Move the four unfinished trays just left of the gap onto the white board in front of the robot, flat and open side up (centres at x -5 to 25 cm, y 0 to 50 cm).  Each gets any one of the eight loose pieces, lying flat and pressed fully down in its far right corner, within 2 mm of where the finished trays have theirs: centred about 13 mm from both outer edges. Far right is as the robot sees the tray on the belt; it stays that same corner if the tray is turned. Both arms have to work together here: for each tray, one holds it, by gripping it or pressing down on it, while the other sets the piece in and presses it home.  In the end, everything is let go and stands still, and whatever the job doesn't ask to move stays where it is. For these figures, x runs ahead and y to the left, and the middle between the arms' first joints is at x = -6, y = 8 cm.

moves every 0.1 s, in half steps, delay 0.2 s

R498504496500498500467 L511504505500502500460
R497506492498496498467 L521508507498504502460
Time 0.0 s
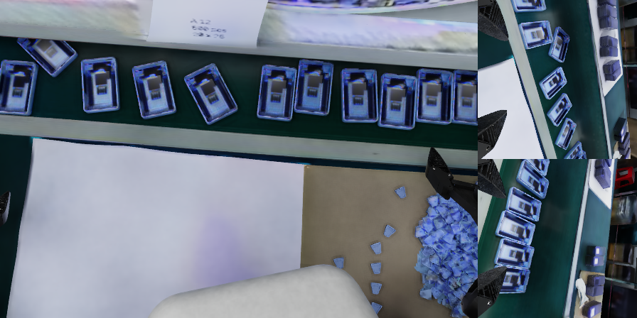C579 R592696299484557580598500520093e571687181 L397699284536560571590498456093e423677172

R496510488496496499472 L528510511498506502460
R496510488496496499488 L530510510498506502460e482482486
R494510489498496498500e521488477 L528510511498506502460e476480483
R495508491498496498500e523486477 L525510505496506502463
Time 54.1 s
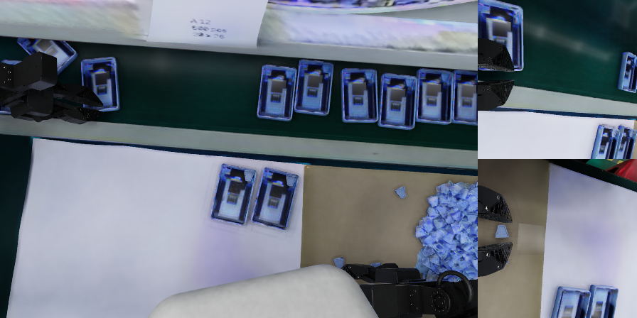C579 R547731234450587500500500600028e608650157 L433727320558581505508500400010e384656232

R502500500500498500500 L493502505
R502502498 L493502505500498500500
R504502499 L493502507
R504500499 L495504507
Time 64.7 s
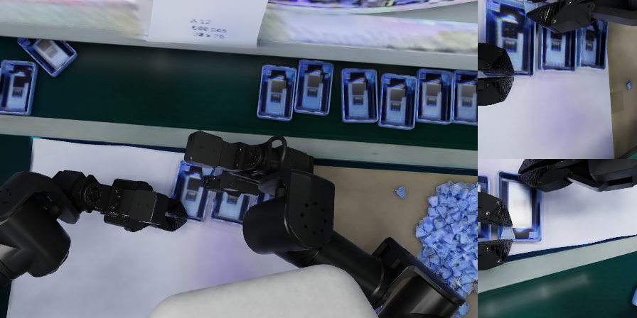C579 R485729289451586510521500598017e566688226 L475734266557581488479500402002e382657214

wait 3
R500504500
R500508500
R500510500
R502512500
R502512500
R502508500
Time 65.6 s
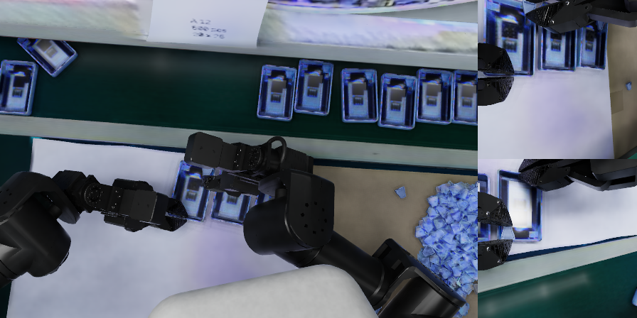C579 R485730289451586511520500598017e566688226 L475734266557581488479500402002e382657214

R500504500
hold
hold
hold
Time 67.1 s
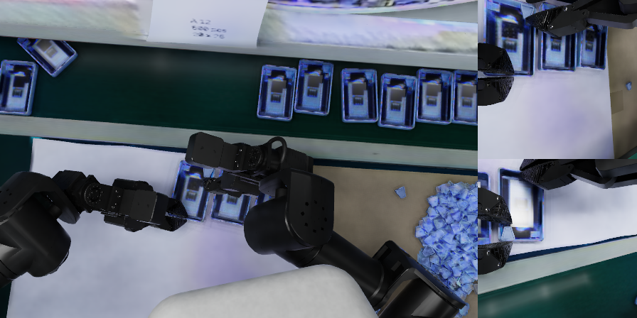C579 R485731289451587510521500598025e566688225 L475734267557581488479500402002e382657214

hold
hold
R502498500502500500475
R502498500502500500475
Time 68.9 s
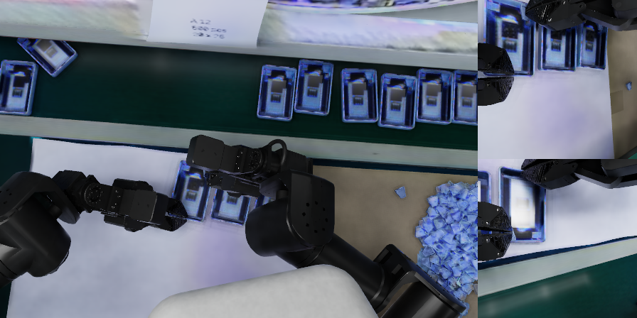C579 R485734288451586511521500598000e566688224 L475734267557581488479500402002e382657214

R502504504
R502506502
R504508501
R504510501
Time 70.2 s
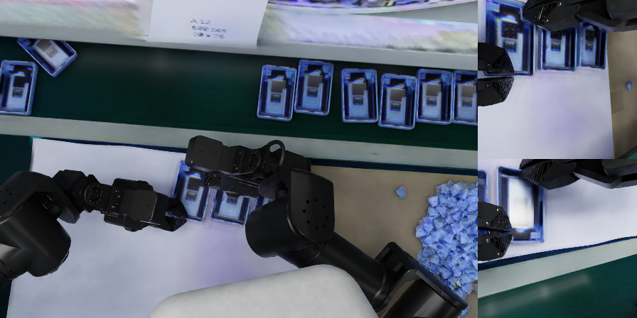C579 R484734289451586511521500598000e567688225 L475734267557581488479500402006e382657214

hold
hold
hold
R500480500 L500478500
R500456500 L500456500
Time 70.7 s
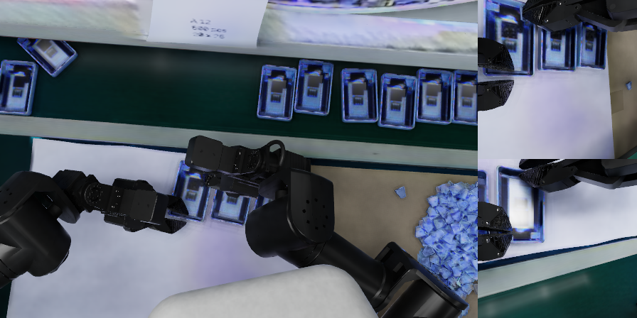C579 R484734289451586511521500598000e567688225 L475734267557581487479500402011e381657214

R521446487502494502529 L483448522500494500500
R543446474504490503529 L463454543500486502500
R564450462502488502524 L446454563502478504500
R567444455502486502509 L444446568502476502500
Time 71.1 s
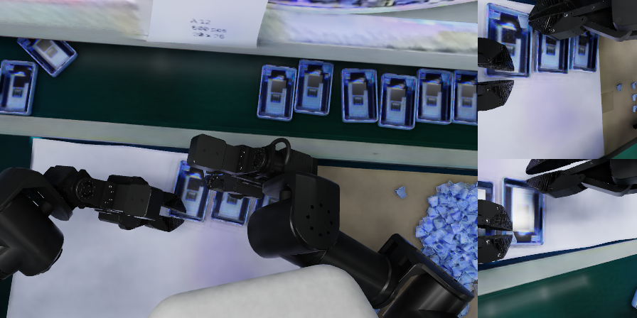C579 R487727286451586509519501598012e571686228 L473727269558581488482499402011e380654215

R571442455502488500500 L441444572502476502500
R571440457502488500500 L441444572502476504500
R560446462504488501500 L448452565502478504500
R552454467504490501500 L455458556500482502500
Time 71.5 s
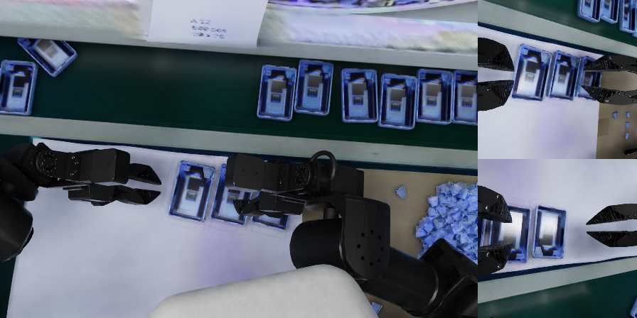C579 R501718276450587504510501599028e586683225 L463717281558581498498499400011e378650214

R535474473500494502500 L467476543500486502500
R522488485500496500500 L474492536502488502500
R515498488e525486493 L481502527500490500500
R513498488502496502500e527486490 L479502527500490500500
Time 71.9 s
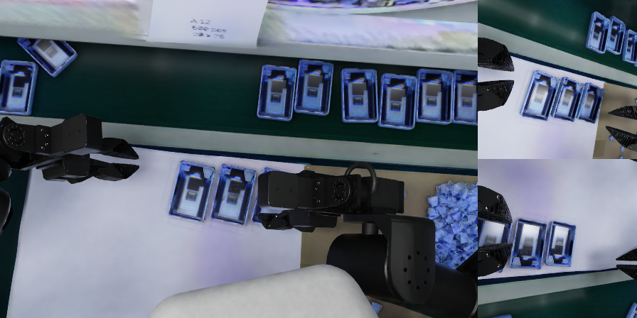C579 R511711271450586502505500600028e597679222 L455711291557582505510499401011e377649215

R515496490 L479502527500492500500
R515496490502496500500 L483502522500492500500
R513500490 L483504522500492500500
R515502488500496502500 L483506522500492500500
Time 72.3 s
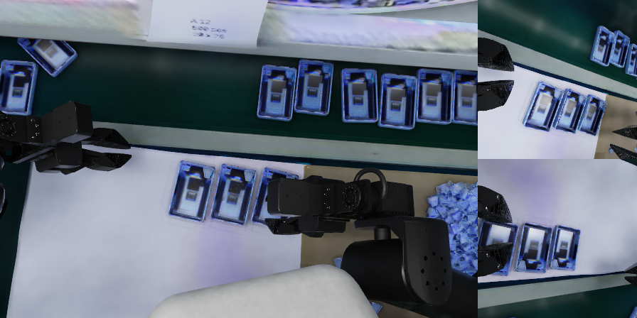C579 R514711269450586502503500600028e601677219 L451711296556582508516499401011e378650216

R515504488 L481508523500492500500
R517504488500498500500 L481508523500492500500
R515504488 L481508523500492502500
R515504488502496502500 L481508525500492502500
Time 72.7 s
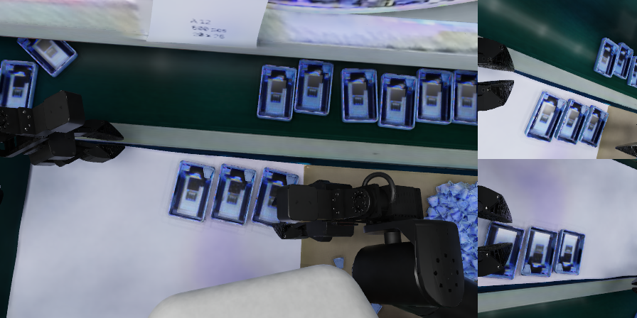C579 R517713266450586500501500600028e604676215 L447712300555582511521499402011e378651216

R517504488e523484477 L481508525500492500500
R517504488500498500500e522484481 L481508523500492500500
R515504490 L483508522500492500500
R513506488500496500500 L483508522500492500500
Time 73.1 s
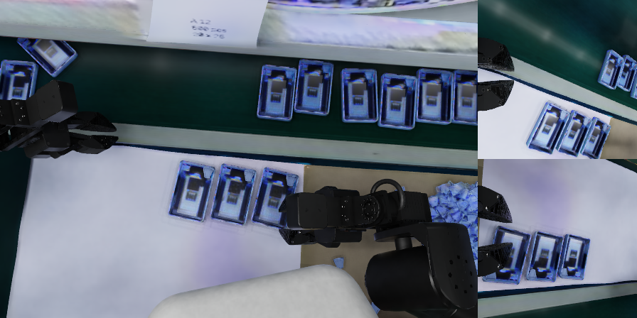C579 R520714264449586500500500600028e607674210 L444714304554583514527499404011e379652218

R515506488500496502500 L481510525500492502500
R517506490502496502500 L479510525500492502500
R517508490 L481508525500492500500
R517508488500498500500 L481508523498492500500
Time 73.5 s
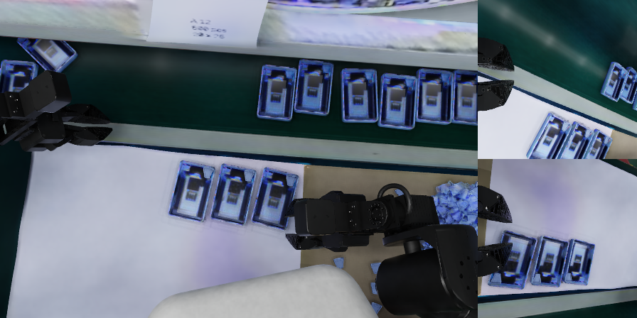C579 R523716262449586498497500600028e610672206 L440715309553583517532499405011e379653219

R515508488500496500500 L481508525500492500500
R515508490 L481508523500492500500
R515508490 L483508522500492500500
R515508490500496500500 L481508523500492502500
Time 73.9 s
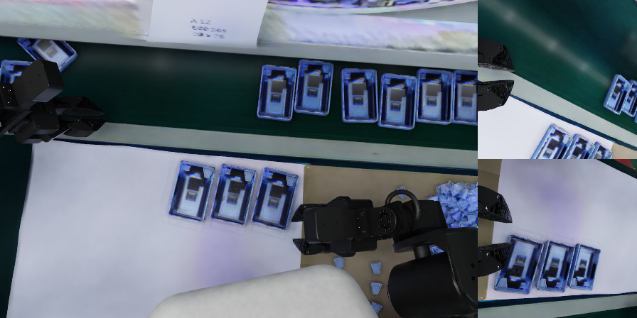C579 R526718260449586498495500600028e612669201 L436717313552583520537499407011e380654221

R517508488 L481508523500490502500
R517508490 L481508523500490500500
R517508488500498500500 L481508525500492500500
R517508490 L479510525500492502500
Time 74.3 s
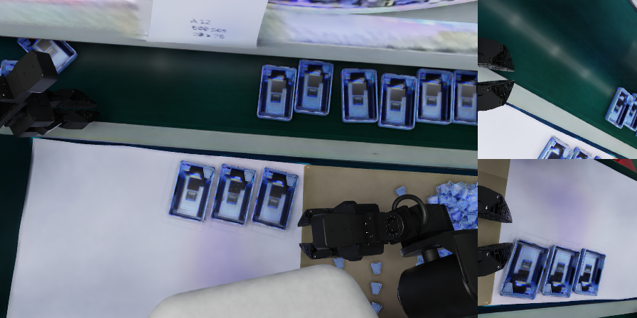C579 R529720258450586497493500600028e614667197 L433718318550583523543499410011e381655223

R517510490500496500500 L481508525500492500500
R515508490 L485508522498492500500
R515508490e503490477 L483508522500492500500
R515508490502496500500e503490475 L483508522500492500500
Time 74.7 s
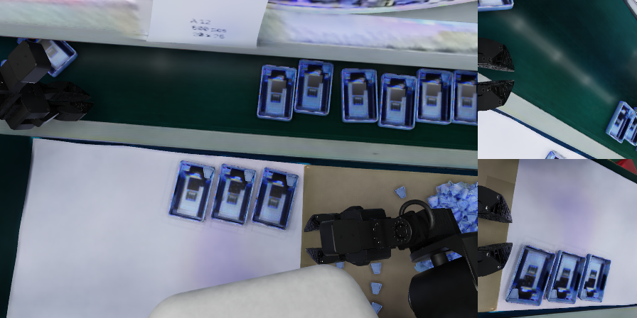C579 R532722256450586495491500600028e617664193 L429720322549584525548499412011e382656225

R515508488 L481508523500492500500
R517508488 L481506525500492502500
R517510488500498500500 L481508525500492502500
R517510488500496500500 L481508523500492500500
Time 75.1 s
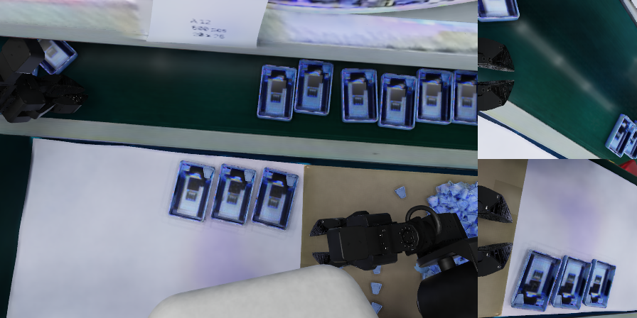C579 R535724253450586495489500599028e618661189 L426721327547584528552499415011e383657227

R517508490 L481510523500492500500
R515508490500498500500 L481508523500492500500
R515508490500496500500 L483508522500492500500
R515508490 L483508524500492502500
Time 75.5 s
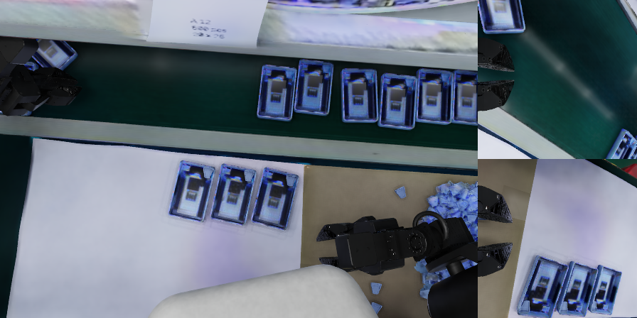C579 R539726251450586494488500599028e619658186 L422723331545584530557499418011e385658229

R515508490 L483508524498492502500
R515508488500496500500 L483508522500492500500
R515508488 L483508522500492500500
R513506492 L482508520500492500500
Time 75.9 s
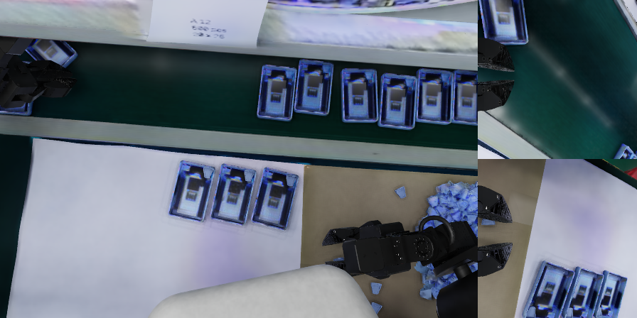C579 R542728249450587493486500599028e621655184 L418725335543584533561500421011e386659232

R511506493 L484504520500494500500
R509504493500496502500 L486506516500494500500
R509504493 L490504515500494500500
R508502497 L491504511
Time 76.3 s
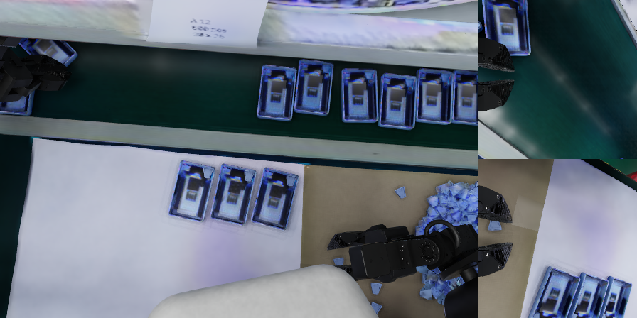C579 R544730247450586492484500599028e622653183 L415726339541584535565499424011e388660235

R506502497 L491504511500496502500
R504500498 L491504511
R503500496 L493502511500496500500
R501500496 L491504509
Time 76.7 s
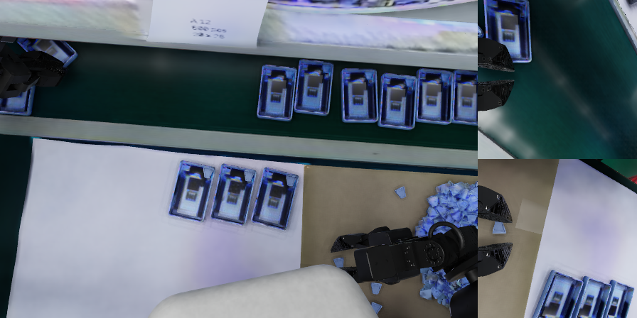C579 R546731246450586491483500599028e622651182 L413727341539585536567500426011e389661236

R502500498502498500500 L493504509
R502500498 L493502507500498500500
L495502507
R502500500 L495502507500496500500
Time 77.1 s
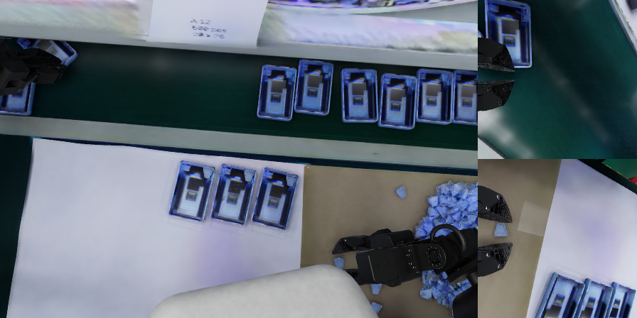C579 R547731245450586491483500599028e622650181 L412727343539585537569500427011e390661237

R502500500 L495502507
R502500500 L495502507
R502498500500498500500 L493502507
R502498500 L497502506500498500500
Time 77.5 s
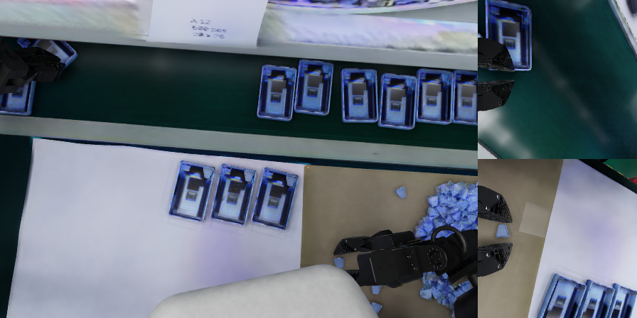C579 R548732245451587491483500598028e623650180 L411728344538585537570500429011e390661238

R500498500 L497502506
R500500500 L495502507500496500500
R502500498 L493502507
L495502507
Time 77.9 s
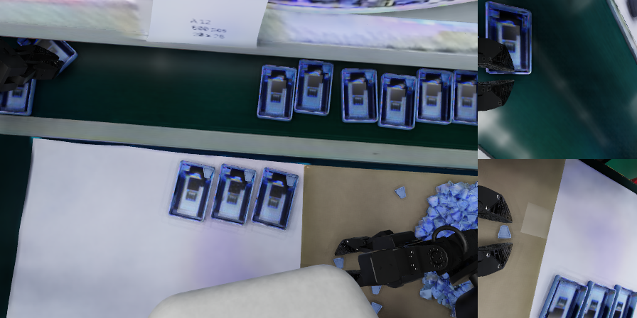C579 R548732245451587491482500598028e623650181 L410728345538585538571500430011e391661239

L497500504
hold
hold
hold
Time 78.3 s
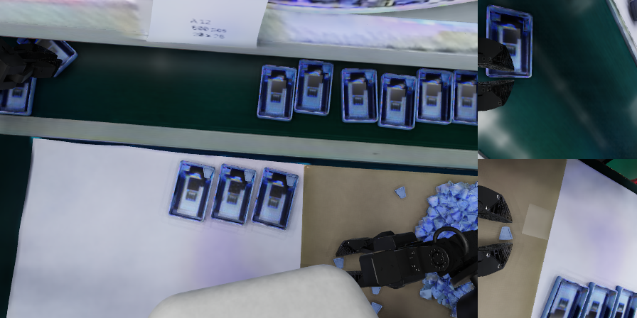C579 R549732244451587491482500598028e623649180 L409728346537585538572500430011e391661240

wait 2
R500502500500498502500 L500506502
R502506500 L502512502500498502500
R508514501500498498500 L504520501
R506516501 L504522499
R502512502 L502518498
R502512502 L500516498
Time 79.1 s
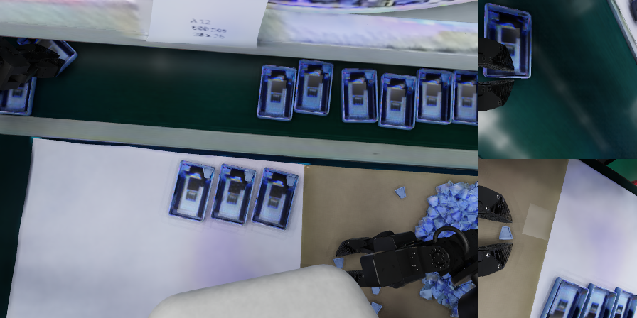C579 R549733244451586490480500598028e623649181 L410731347536585539572500431011e392662240

R500512502 L500518498
R502512502 L500520498
R500510502 L498516498
R500510502 L498512498
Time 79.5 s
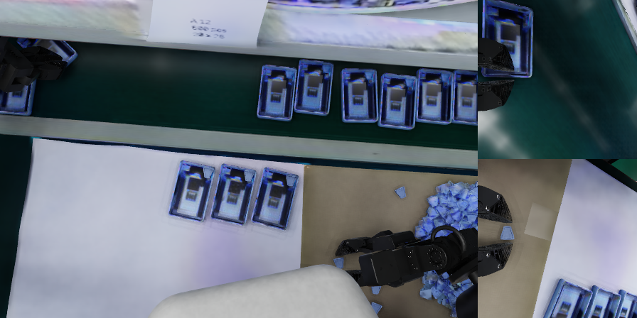C579 R549736245451587490480500598028e623650181 L410734347536585539572500431011e393663240

R500506500500500500484 L498508500498500500488
R500502500500500500484 L500504500498500500488
R500502500500500500487 L500500500500500500492
R500502500500500500495
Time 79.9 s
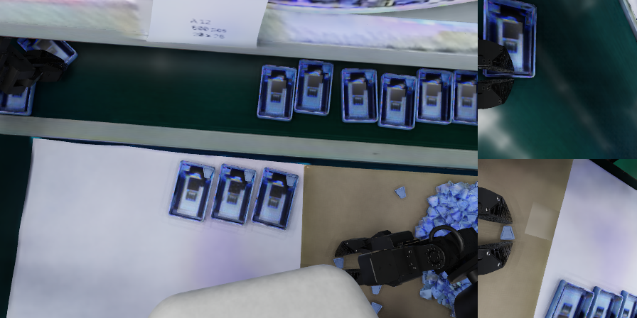C579 R549737245451587490480500598021e623651182 L410736347536585538572500431005e394664241

R500502502500500500495
R500502502500502500495
R500488500500502500505 L500484500
R500476500 L500470500
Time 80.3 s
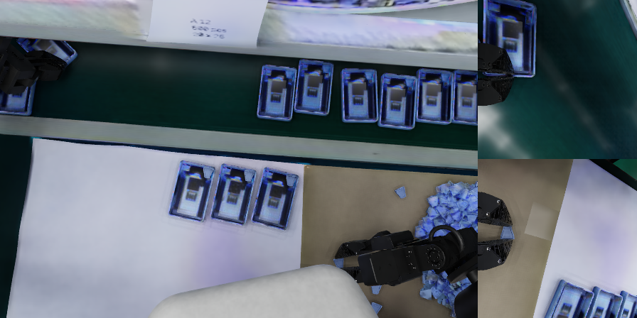C579 R549737245451586490480500598017e623650182 L410736347536585538572500431002e394664241

R500470500 L498464502
R500474500 L498468502
R500484500 L498480502
R500492498 L499490504
